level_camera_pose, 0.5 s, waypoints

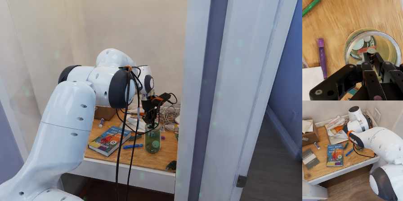R 5 598 915, 15 98 -11, -49 -3 -87, 14. Camera 761, 0 43 90, 100 0 0
R501649479515598489451497413014

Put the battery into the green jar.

R502653477518598489449500414000
